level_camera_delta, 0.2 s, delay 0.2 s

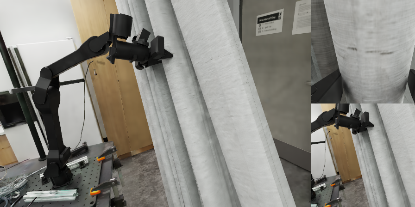R 33 32 623, 85 30 43, 51 -26 -82, 50. Camera 470, -5 31 95, 99 16 0

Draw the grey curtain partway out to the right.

R487503518504497500493
